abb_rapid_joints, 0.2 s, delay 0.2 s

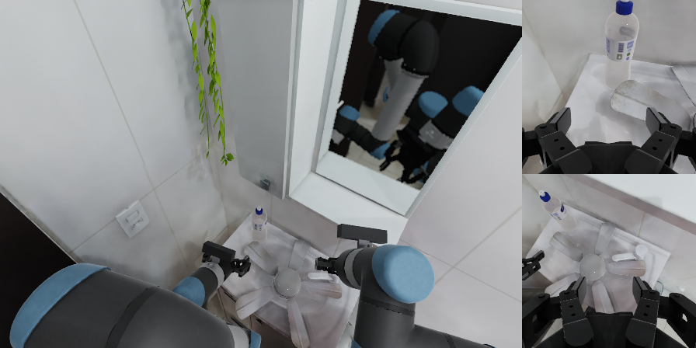R joints -216 -142 137 -110 -79 -8, 307 -230 337, 44 -8 -89, -41 -90 -12, 54. L joints -217 -57 133 -217 -94 2, 532 -24 124, 58 -53 -62, -66 -75 2, 85. Camera 91 36 958, 66 -23 -72, -33 -94 0
T_ROB_R: MoveAbsJ [-216.2,-142.0,137.1,-109.7,-78.6,-7.9], vmax, fine, tool0;
T_ROB_R: g_MoveTo 53.8;
T_ROB_L: MoveAbsJ [-217.0,-57.5,133.4,-217.3,-94.0,1.9], vmax, fine, tool0;
T_ROB_L: g_MoveTo 84.8;

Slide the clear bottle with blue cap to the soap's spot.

T_ROB_R: g_MoveTo 54.0;
T_ROB_L: MoveAbsJ [-221.6,-61.2,124.1,-205.1,-88.9,-1.3], vmax, fine, tool0;
T_ROB_L: g_MoveTo 85.0;
